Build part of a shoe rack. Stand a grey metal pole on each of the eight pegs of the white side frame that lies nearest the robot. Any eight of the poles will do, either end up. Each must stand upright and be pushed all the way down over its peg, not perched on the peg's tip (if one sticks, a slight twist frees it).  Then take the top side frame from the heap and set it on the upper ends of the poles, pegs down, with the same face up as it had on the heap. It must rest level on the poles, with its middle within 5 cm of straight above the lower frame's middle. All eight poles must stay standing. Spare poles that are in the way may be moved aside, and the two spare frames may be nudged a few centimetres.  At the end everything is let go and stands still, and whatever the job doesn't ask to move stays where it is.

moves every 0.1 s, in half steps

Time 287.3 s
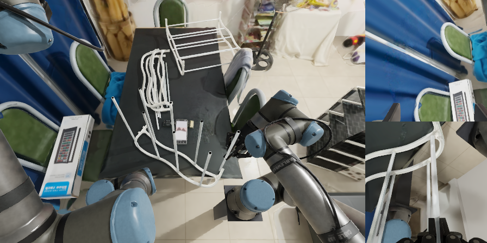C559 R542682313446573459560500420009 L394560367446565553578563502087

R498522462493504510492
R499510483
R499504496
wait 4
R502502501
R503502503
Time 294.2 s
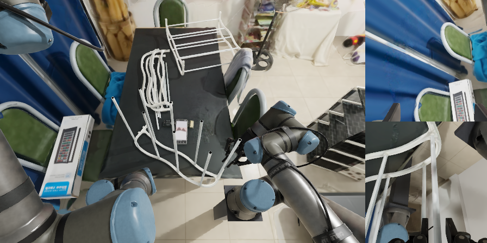C559 R542690311443571458559500419025 L394560367446565553578563502087

R550438537
R548438534
R531462523
R512484510
hold
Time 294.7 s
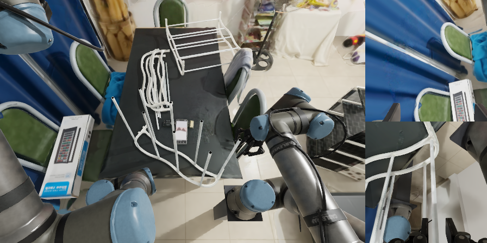C559 R551679317443571458559500419025 L394560367446565553578563502087

hold
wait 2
R500498508502500501500
R496492530506496502500
R488482565512490501500
R479476602519484499500
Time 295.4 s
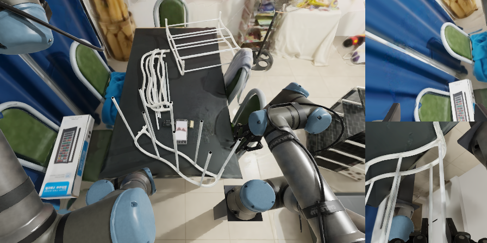C559 R549677325444572459562504422025 L394560367446565553578563502087

R468474636525480499500
R457476669532478499500
R440482699535474500500
R423490721537472500500
R401504740539470501500
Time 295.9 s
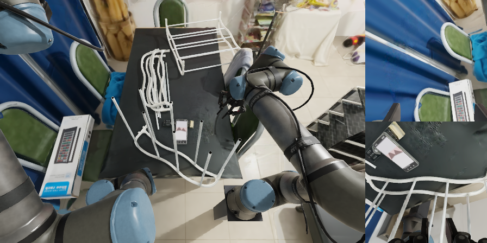C559 R536673367451582470576522439025 L394560367446565553578563502087

R382520749544470500500
R364538755546468500500
R348556752546468500500
R336574743543468502500
R326590725543470502500
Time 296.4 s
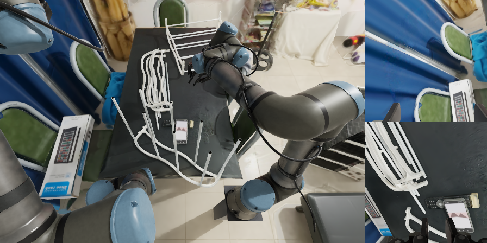C559 R503684424456589489587540470025 L394560367446565553578563502087

R325602702543472504500
R328608676541474503500
R337610649536478504500
R353606623532480503500
R373598595529484502500
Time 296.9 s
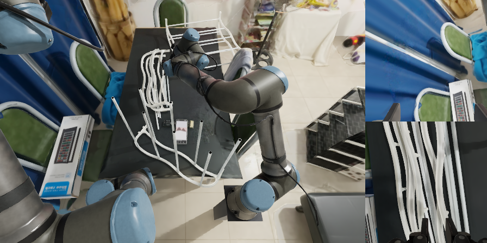C559 R467707460453588507588547500025 L394560367446565553578563502087

R395584570522486502500
R422566549516490500500
R452542530510494501500
R480520513
R495506503
